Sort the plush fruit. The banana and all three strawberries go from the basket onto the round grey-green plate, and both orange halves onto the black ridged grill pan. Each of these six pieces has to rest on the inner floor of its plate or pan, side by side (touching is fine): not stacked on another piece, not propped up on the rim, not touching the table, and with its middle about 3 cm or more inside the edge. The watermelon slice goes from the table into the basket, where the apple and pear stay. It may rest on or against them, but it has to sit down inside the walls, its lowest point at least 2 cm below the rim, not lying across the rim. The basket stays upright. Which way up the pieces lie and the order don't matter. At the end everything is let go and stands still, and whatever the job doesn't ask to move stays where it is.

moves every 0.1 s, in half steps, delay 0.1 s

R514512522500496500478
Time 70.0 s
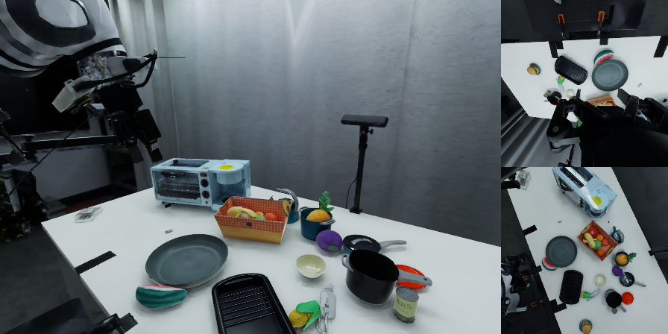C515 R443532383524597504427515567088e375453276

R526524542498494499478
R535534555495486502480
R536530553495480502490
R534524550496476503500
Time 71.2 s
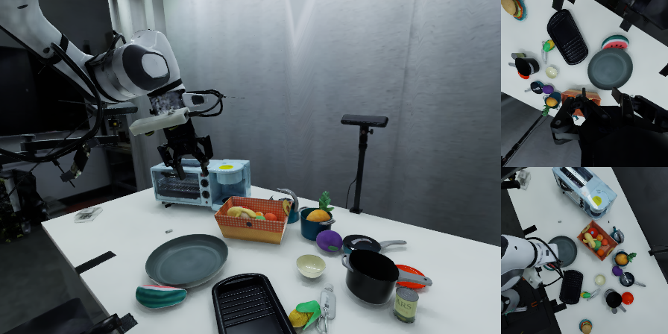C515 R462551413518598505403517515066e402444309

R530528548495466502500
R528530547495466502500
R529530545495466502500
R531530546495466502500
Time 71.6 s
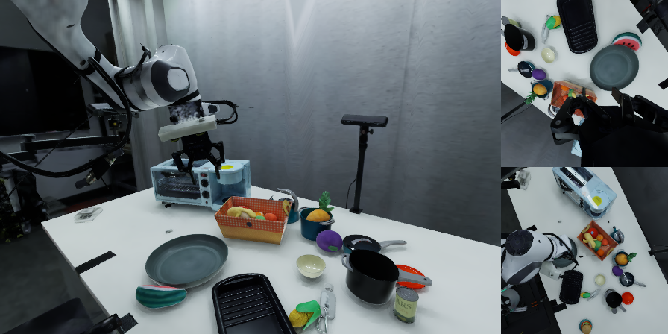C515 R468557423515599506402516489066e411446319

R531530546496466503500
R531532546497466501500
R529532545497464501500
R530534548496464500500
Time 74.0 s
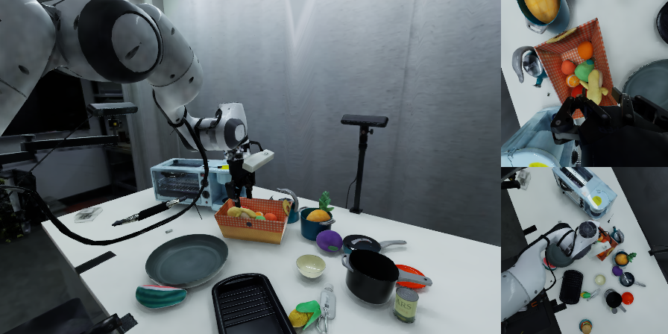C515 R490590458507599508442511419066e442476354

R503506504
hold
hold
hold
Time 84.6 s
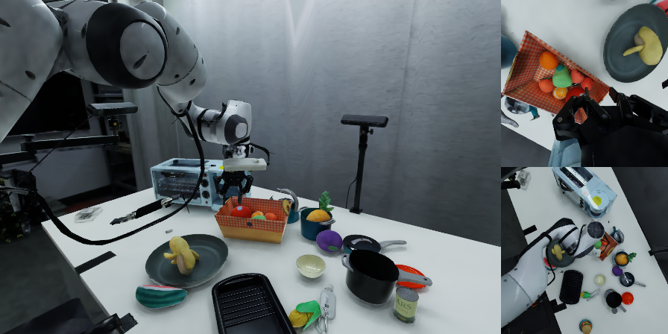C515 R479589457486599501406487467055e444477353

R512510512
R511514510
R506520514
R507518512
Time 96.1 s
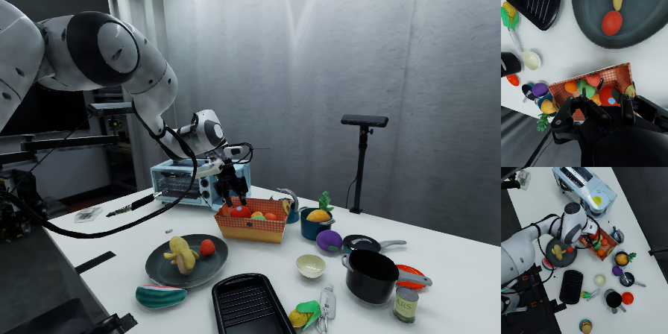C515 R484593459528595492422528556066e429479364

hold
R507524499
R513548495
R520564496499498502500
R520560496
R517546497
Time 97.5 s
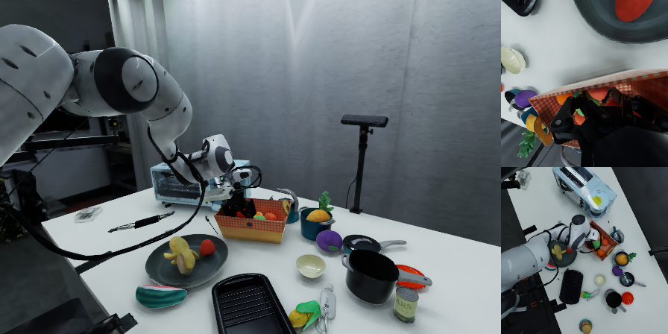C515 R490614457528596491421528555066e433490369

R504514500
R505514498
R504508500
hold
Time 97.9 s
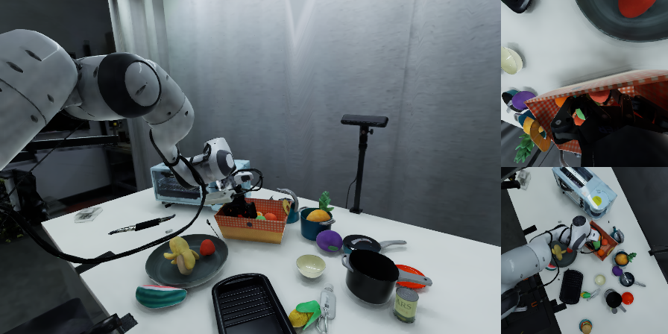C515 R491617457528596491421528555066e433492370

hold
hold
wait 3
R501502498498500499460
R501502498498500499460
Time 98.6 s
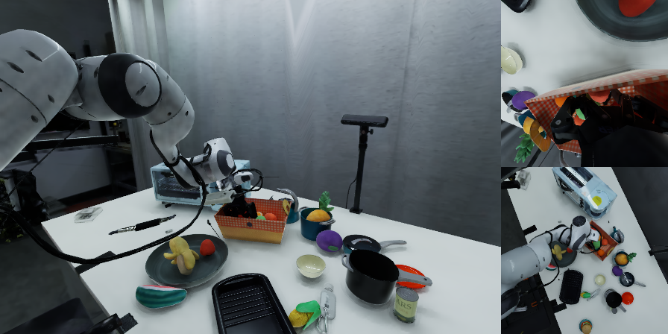C515 R491617457528596491421528555065e434492370

R501504498500500500460
R504506497500500500460
R502508496500500500460
R502506496500500500460
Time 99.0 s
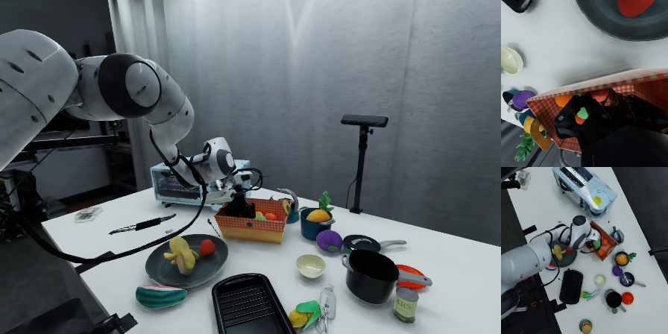C515 R491617457528596491421528555047e434492370

R497498496500500500460
R493492496
R491484496
R488480497
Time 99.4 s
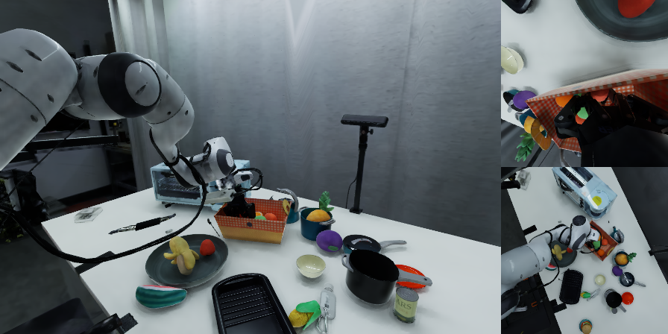C515 R491616457528596491421528555047e433491369

R488478497
R490480497
R489476499
R487470498
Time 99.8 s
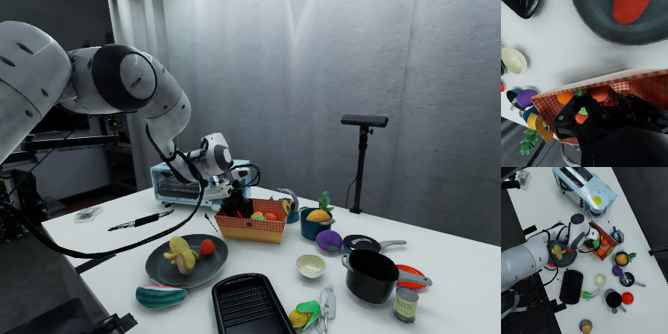C515 R489612457528596491421528555047e432488368

R482456500
R479444503
R466424501
R456414499500498500490
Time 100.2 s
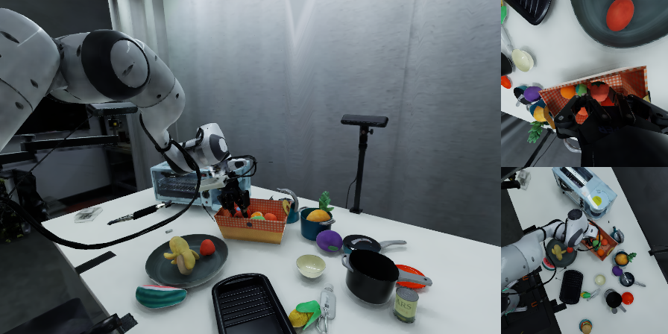C515 R485601458528596491421528555047e429481365

R444434486500494500490
R442462478499492502490
R441490471499490502490
R441494471500490500490
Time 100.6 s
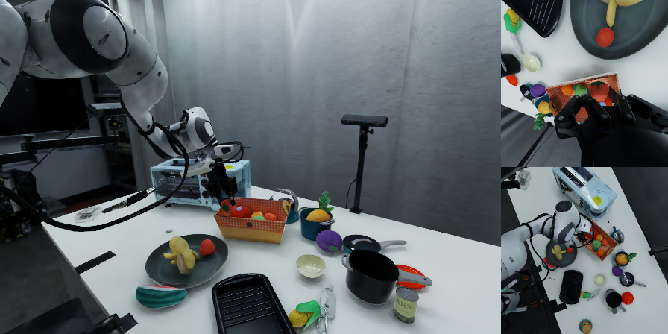C515 R474591456528596492419528551047e425472360

R436500467501490498490
R436506467503490499490
R442514465502488501490
R446516465500488500490
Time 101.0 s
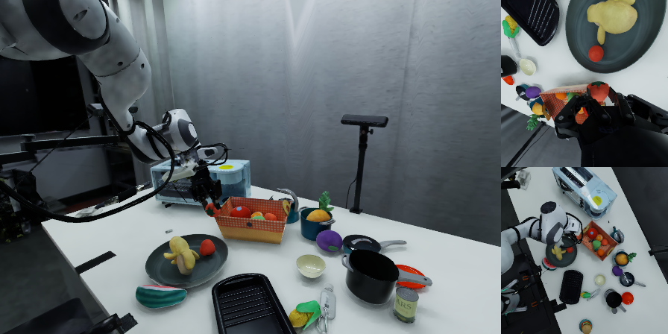C515 R460592449529596495414528543047e420466355

R445520466500490500490
R444522468500490500490
R447526467500490500490
R450528466503490499490
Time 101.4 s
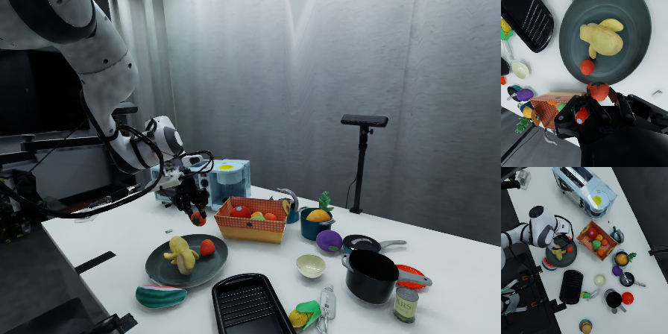C515 R449598442529596497411528536047e417463352

R451534467503490499490
R456536467500492500490
R477520482
R489524490
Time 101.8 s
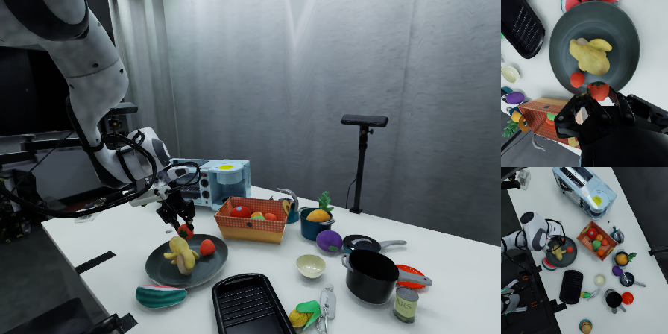C515 R440604437529596498409528531047e415462352

R494532490503498499490
R488542488
R493520492
R504508500
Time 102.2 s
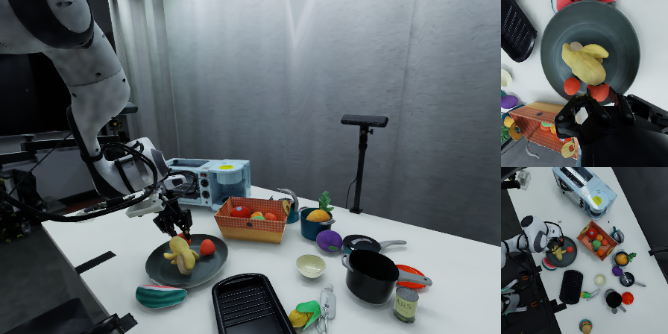C515 R438611435529596500409528531047e415464355

R509512500
R508522497
R506518501
R504510502
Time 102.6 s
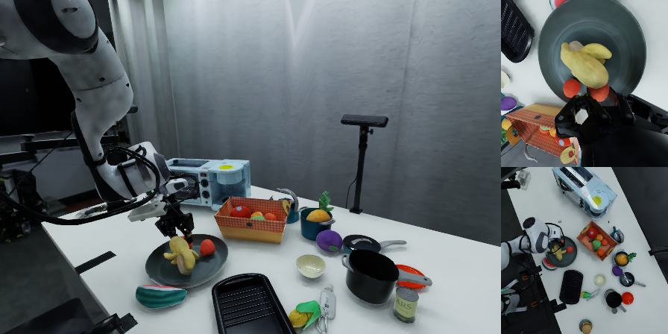C515 R440614435529596499409528531047e415466357

R504510502
R504514500
R504514500
R502506501
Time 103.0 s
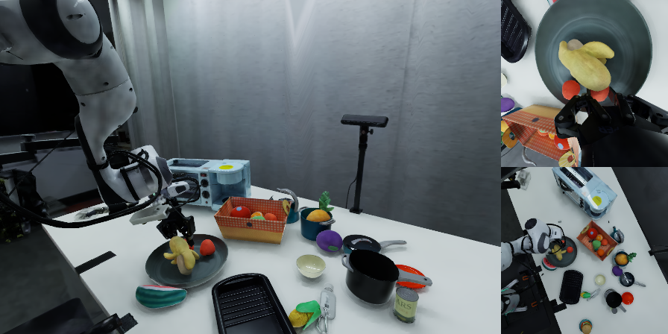C515 R440617435529596499409528531047e416468358

hold
hold
hold
hold
hold
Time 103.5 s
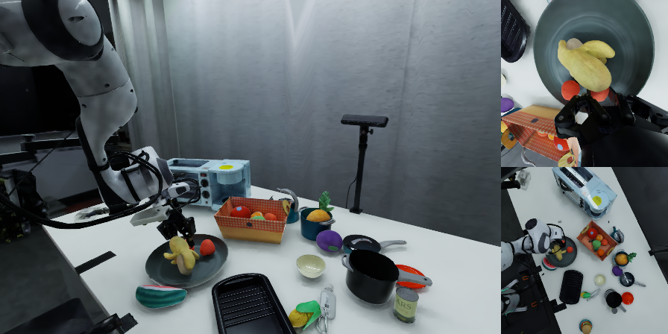C515 R440617435529596500409528531047e415468359

hold
R501498498500500500514
R500498500500500500514
R494478499500500500514
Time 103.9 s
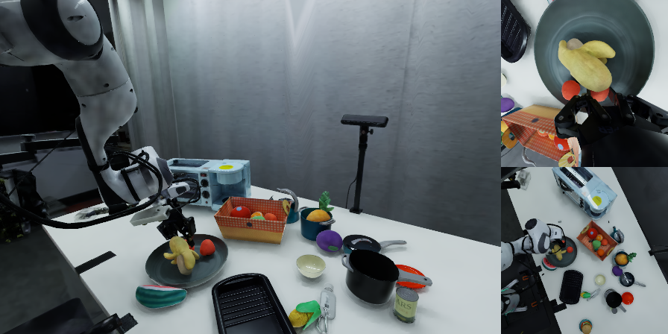C515 R441617435530596500409528531049e415467358

R487460500500500500509
R488428501
R496414505499502502500
R524428510505508504500
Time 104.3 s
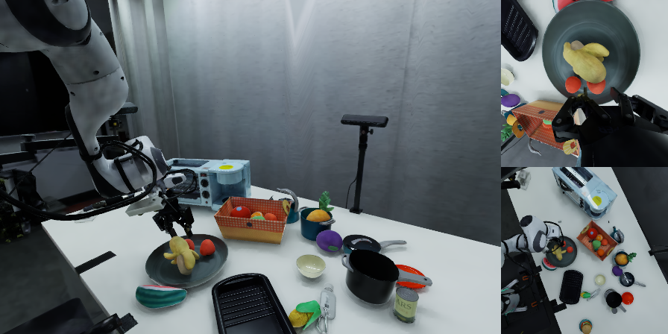C515 R439606436530595500409528531060e414463353

R547450514508510506500
R560474518509510509500
R558474522511512510500
R557474524511514510500
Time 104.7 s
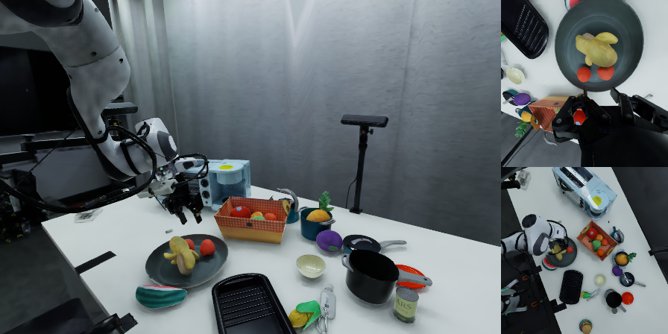C515 R449596439526597504411522540060e417459347

R558476522511514510500
R560482523511516510500
R560484523513516511500
R560488523512516512500
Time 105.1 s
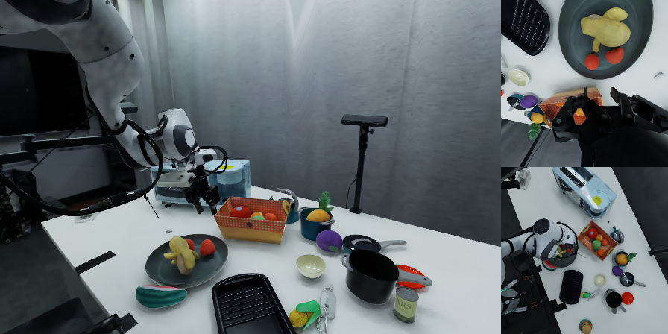C515 R463590444519598510417511554060e422459346

R562486524514516513500
R563488526512516512500
R560490527512516512500
R560492527511518514500
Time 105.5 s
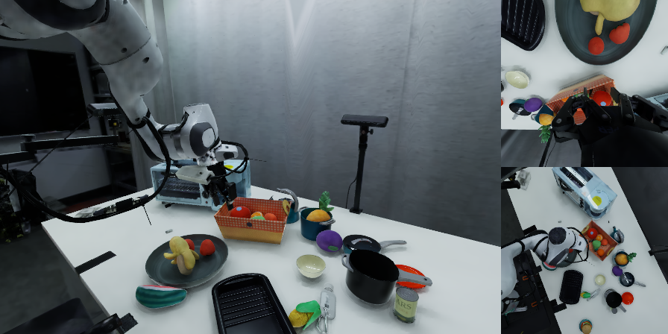C515 R476588448513598517424498565060e429462346

R561492525511518514500
R564494525511516514500
R563494526511514514500
R562496528511514514500
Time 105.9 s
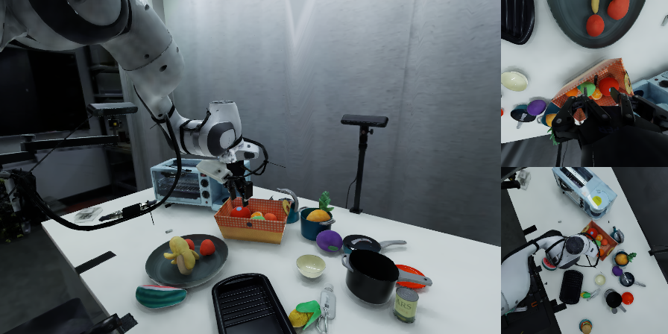C515 R490586453506597524435486574060e436467348

R562498528509514513500
R562502528507514512500
R564504529507512512500
R538502518505506509500
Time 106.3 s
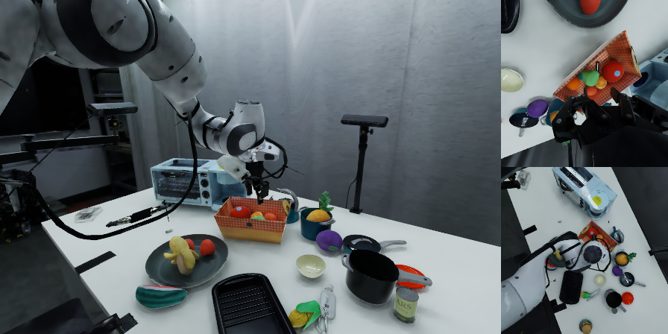C515 R501586458501596529444477580060e443472349

R530506517504504506500
R529506519504506506500
R539510521504506506500
R528508511502504505500
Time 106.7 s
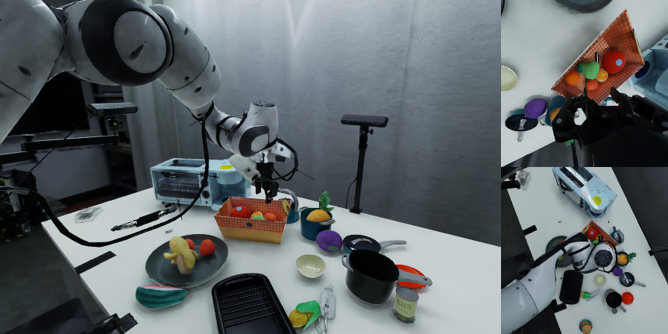C515 R510588461498595532450472582060e448479352

R513508511
R508510511
R513516511
R513514509
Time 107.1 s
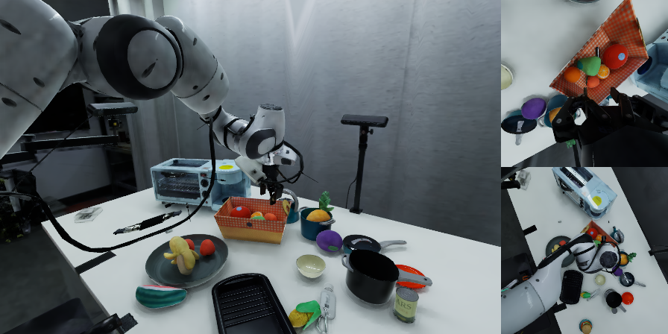C515 R512590463497595532451471582060e450483353

R512508508
R510508507
R510510507
R511510505
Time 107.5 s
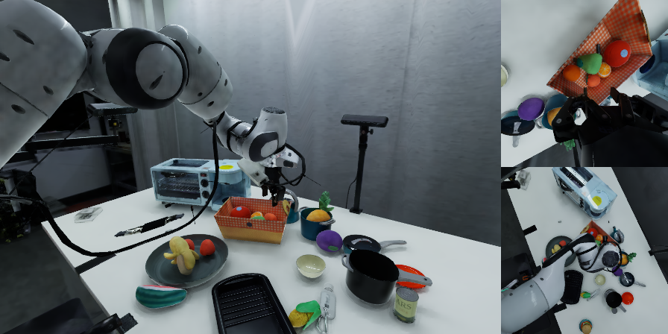C515 R514592465497595532451471582060e451486354

R510504503
R504502500
hold
hold
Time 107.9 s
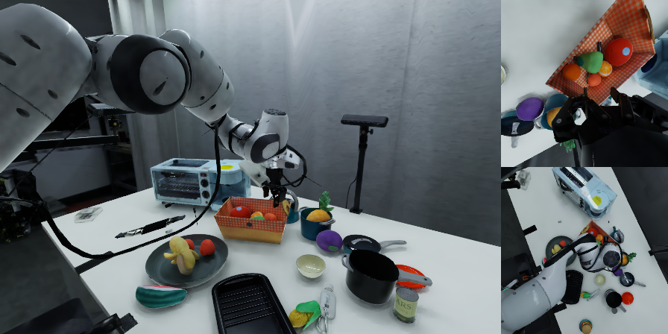C515 R515593465497595532451471582060e452488355

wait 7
R499522511501502503500
R497546519
R499562524
R501556525
R501544521
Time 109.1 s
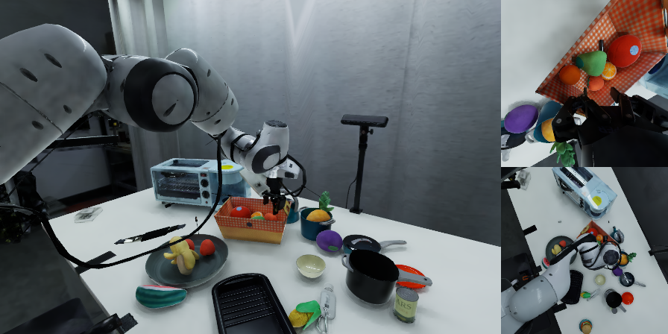C515 R514604469496594532451470582060e454496358

R501538516
R500534513
R500516509
R501512507
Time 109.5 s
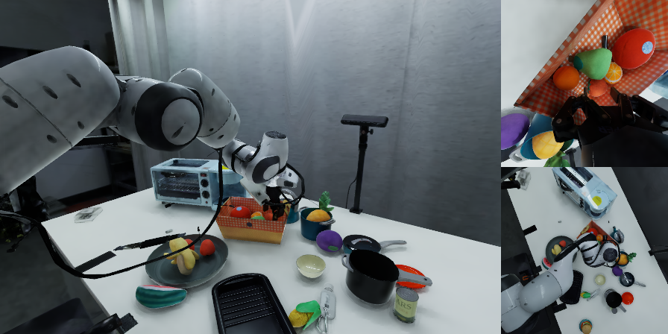C515 R514610471496594532451470582060e454502361

R502512505
R500520504
R499518506
R501512507
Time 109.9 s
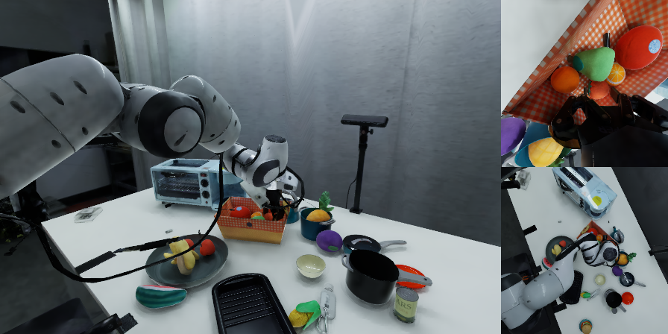C515 R514613472496594532451470582060e454505362

R501510507
R500514504
R500510504
hold
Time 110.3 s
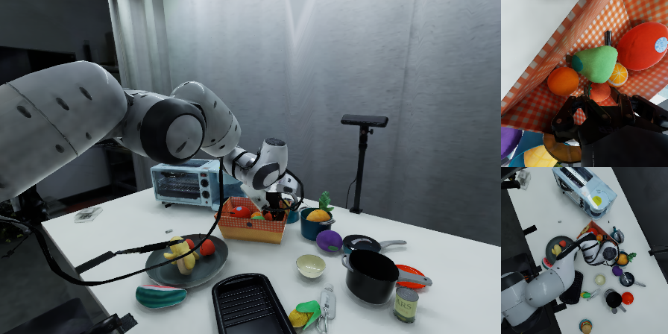C515 R514616473496594533451470582060e454507363

hold
hold
hold
R500500500498502499460
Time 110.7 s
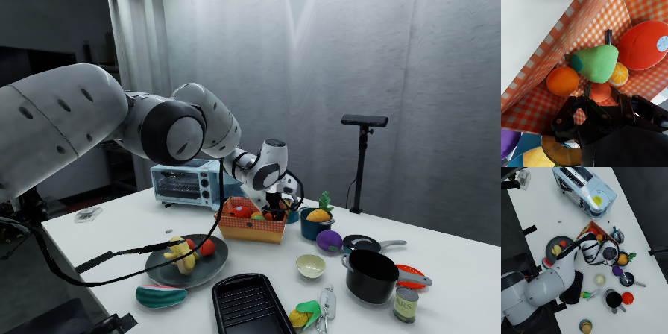C515 R514616474496594533451470582060e454508363

R500500500500502500460
R498500499500500500460
R501500498500500500460
R501500498500500500460
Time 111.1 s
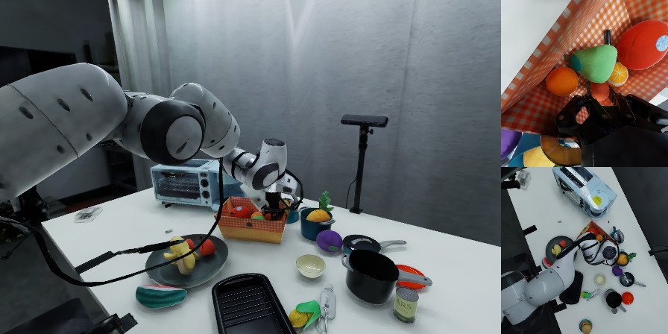C515 R514616474497595532452470582044e454508363

R500500500500500500460
R502486501500500500460
R505472503
R504448495
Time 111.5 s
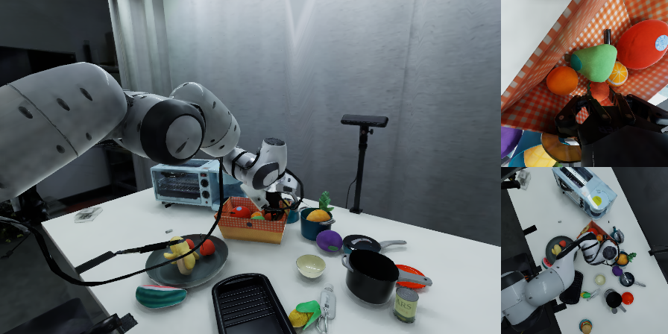C515 R514615474497595532452470582044e454507363

R503436486
R499416470
R496404462
R481424453499502502490
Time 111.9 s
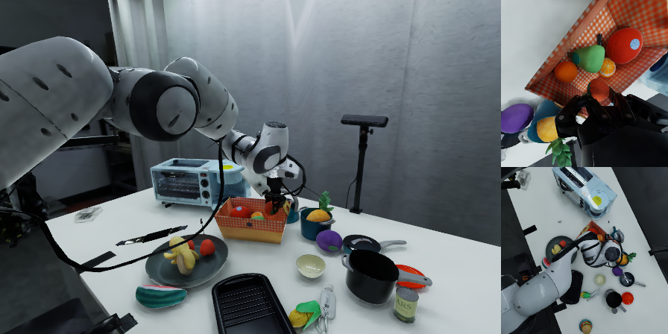C515 R515600470497595532452471583044e453496359

R467452448499504502490
R458482448500506500490
R458484450500508500490
R455486447500508500490
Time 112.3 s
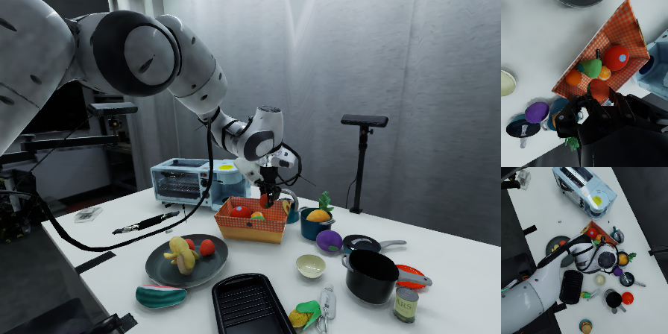C515 R508589459498595531455471585044e448478351

R455490447500508500490
R452498448502508501490
R453500450502508501490
R453500450500508500490
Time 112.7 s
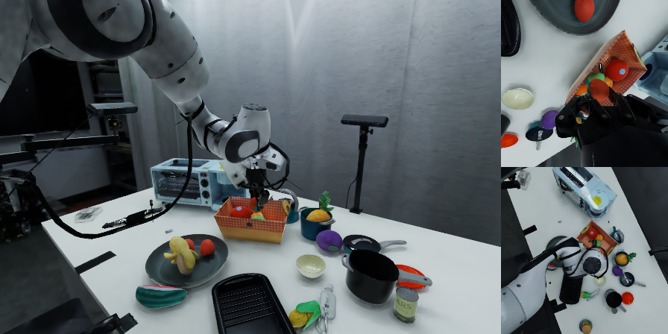C515 R499588448499595532460471587044e442468345

R453502450500510500490
R452506452501510498490
R453508450501510498490
R452510452500510500490
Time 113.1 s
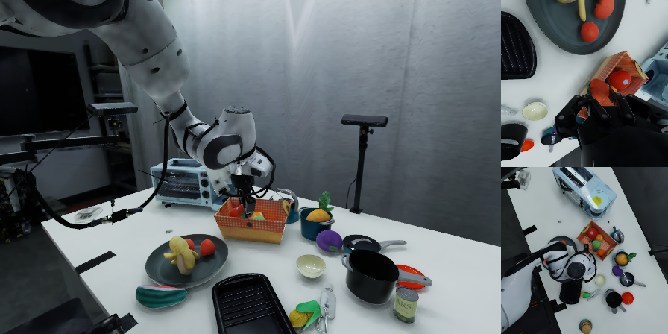C515 R489590437502595531466471590044e436461339

R451510454500510500490
R453514455500508500490
R450516456501508498490
R452516457501508498490
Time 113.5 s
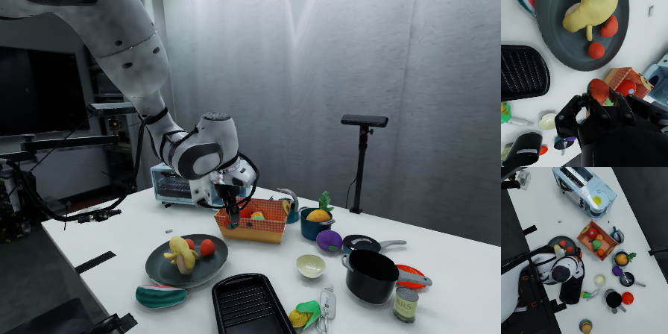C515 R479593427503595531472472592044e431456336

R452518457500508500490
R453522459500508500490
R457524461502508501490
R456532463503508499490
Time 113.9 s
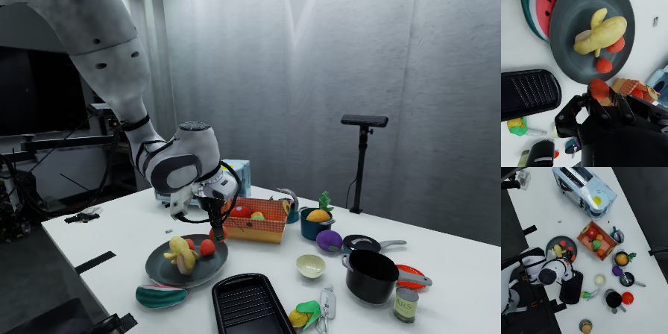C515 R470597418505595530477472593044e428454334

R458534464
R475522483501502498490
R487526496
R492534503
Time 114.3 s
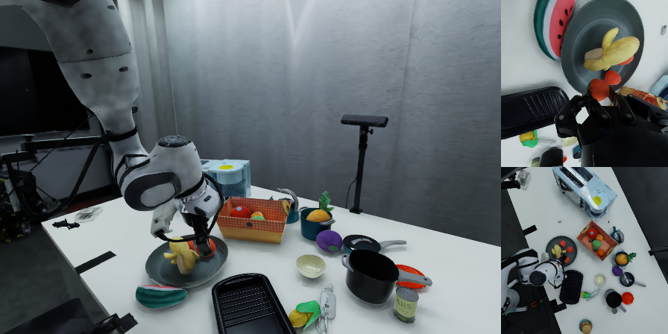C515 R463603412506595530479472594044e429455335

R487542498
R496534505
R501520512
R502518514
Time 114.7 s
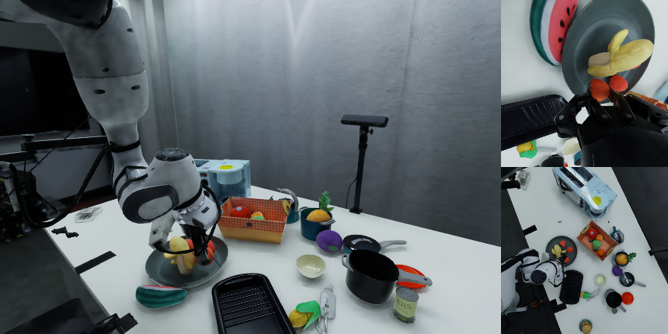C515 R461610412506595530480472594044e433459339

R502518510
R503516508
R502512510
R502512510
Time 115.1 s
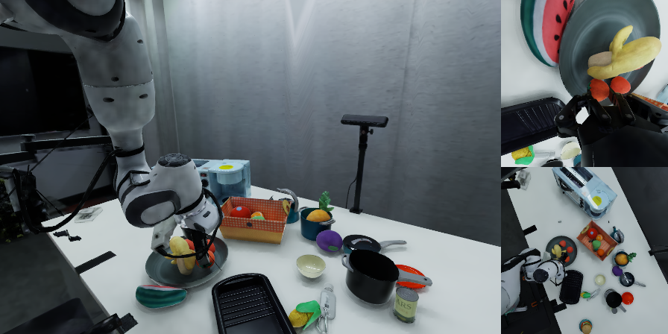C515 R461614413506595530480471594044e436462341

R502514510
R504510506
R502504505
R500500504
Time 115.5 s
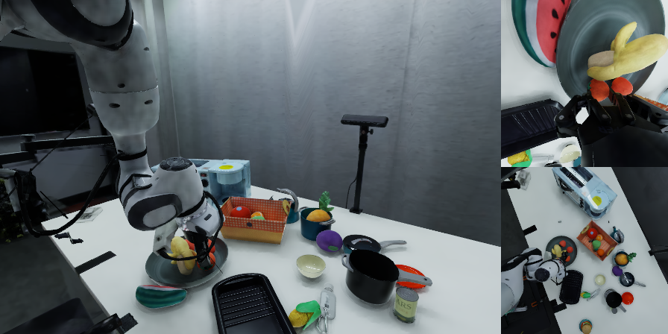C515 R462616414506595530480471594044e437463343

hold
hold
hold
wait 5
R500498500500502500518
